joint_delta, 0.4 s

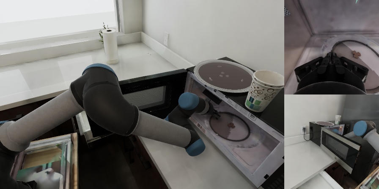R joints -180 -26 64 -180 -81 -6, 947 164 75, 78 15 -60, 18 -98 -1, 8. Camera 386 -333 705, 22 75 -62, 96 -29 0

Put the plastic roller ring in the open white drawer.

R500480504516500500493
